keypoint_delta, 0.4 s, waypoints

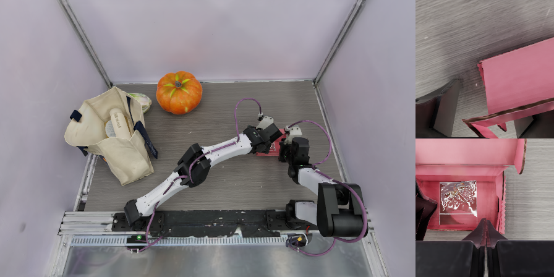R 316 923 470, -3 58 82, 100 0 3, 0. L 207 941 508, 17 77 62, 95 3 -30, 65. Camera 962, -2 87 50, 100 2 0

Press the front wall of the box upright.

R500501497500500500500500500 L497507498492505499501502497
